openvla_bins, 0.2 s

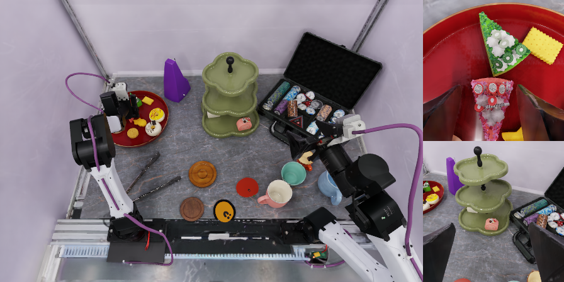R 245 -34 671, -36 -83 43, 93 -31 18, 87. L -367 -146 1153, -1 -49 87, 100 -5 -2, 63. Camera 954, -3 -49 -87

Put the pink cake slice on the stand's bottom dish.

128 128 128 128 128 128 255 129 131 132 127 128 128 186
